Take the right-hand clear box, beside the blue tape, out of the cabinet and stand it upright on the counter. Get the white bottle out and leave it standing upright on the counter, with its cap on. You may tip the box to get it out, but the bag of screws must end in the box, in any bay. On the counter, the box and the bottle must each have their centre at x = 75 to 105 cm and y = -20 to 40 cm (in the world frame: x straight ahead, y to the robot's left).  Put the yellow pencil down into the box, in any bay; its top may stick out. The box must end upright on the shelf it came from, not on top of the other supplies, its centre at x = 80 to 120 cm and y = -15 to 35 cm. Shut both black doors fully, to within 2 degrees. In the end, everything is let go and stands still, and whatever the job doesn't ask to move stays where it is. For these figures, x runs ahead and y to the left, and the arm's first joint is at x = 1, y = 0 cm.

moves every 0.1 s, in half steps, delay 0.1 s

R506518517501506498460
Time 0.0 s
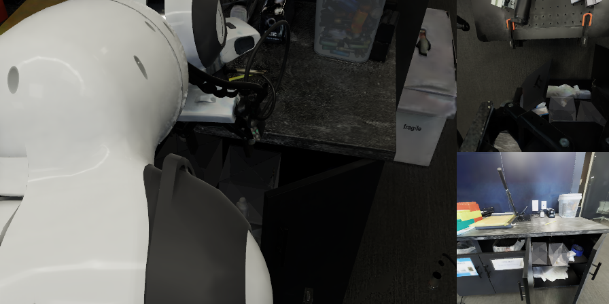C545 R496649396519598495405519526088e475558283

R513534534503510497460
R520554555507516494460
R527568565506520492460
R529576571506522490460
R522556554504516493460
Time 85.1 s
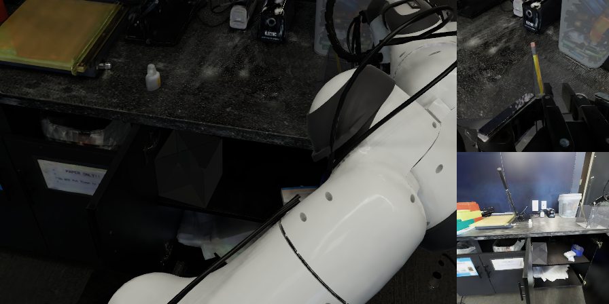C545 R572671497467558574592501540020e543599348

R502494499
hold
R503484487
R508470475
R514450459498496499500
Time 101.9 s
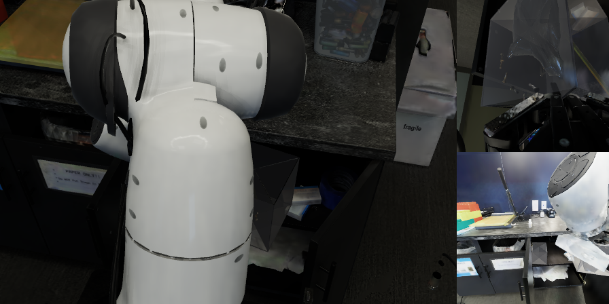C545 R507707438572565525466501594003e488572352

R474562534505498495497
R474568534505498497497
R474572536505498497496
R468580537505496497497
R476564533505496495496
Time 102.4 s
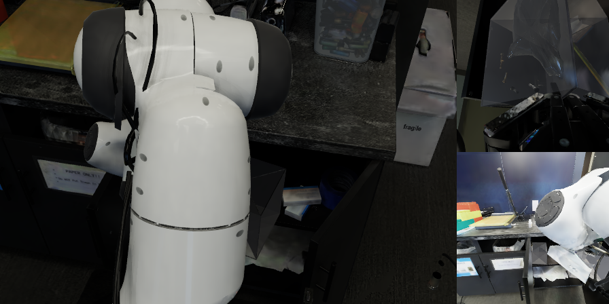C545 R501720441572565525466501594003e487581362

R474568534505496495497
R472572534505496495497
R466580538505496497496
R474566534505496497497
R485568545505492497497
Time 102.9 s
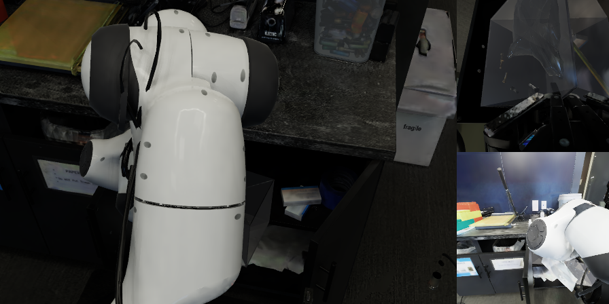C545 R495734444571565526465502593003e485592371

R496568557505486495497
R503574567505482495497
R503560553503484497496
R516550562504478499497
R527538572502472501497
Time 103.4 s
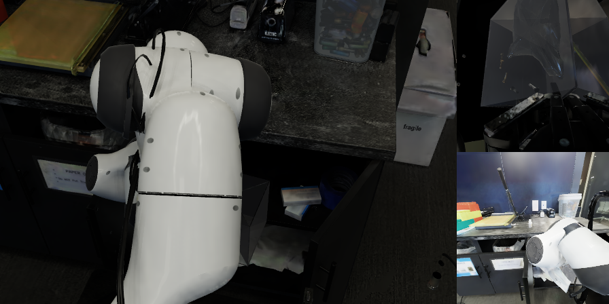C545 R497745453570563533456501590003e485602377

R541530584502466501496
R533522564501472502497
R534524566499472502497
R532526568496470501497
R531528572496468501497
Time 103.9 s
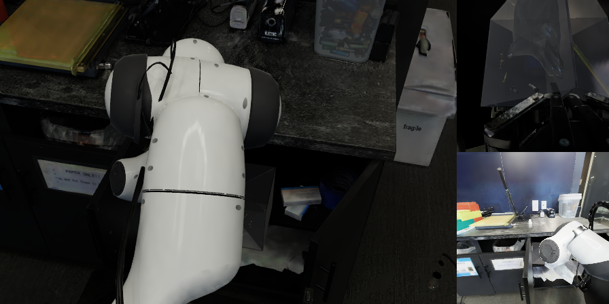C545 R504747464565562544444500583003e488607379

R528536575496472501497
R522546577496476501497
R511556580496482501497
R501564582498486501496
R495570584498488501497
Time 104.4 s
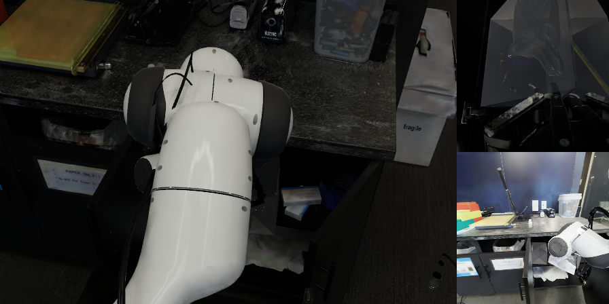C545 R510752477560562550436500577003e492616381

R491574585498490501497e511614520
R491576585499490502496e510620516
R491576585497492503497
R494572580497494503497
R499566575497494503497
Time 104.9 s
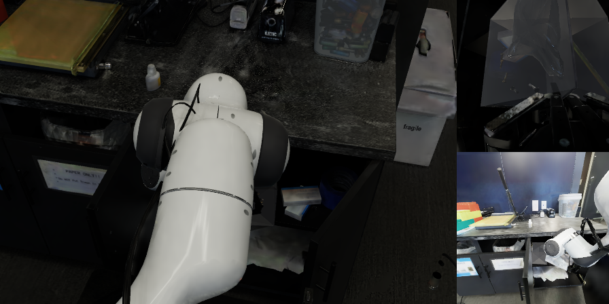C545 R510762491559562552433501575003e492632384

R498552554497496505497
R501544549497496505497
R501538545497496505496
R500530539
R499528535
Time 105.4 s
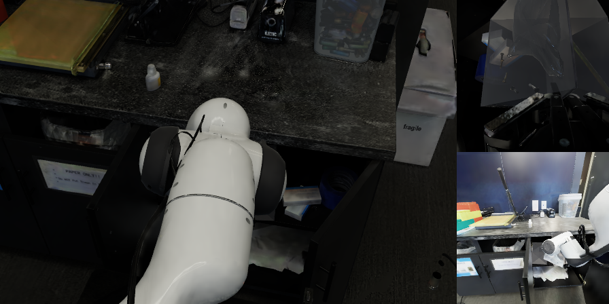C545 R511767499559562552433500574003e492645384

R500526531
R499526527
R498524523
R497522521
R497522521
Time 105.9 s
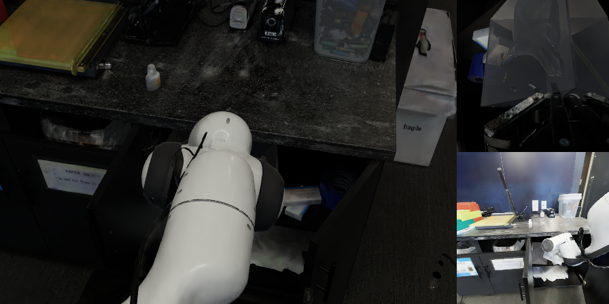C545 R512768504559562552433500574003e492652383

R497520521
R496520518
R495520512
R494518508
R493516504
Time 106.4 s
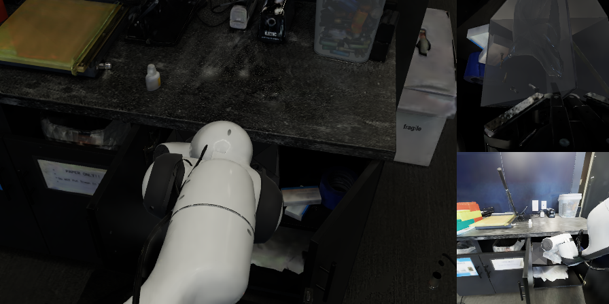C545 R513769506559562552433500575003e492657381

R490516503
R490514503
R492512502
R496510501
R498506501
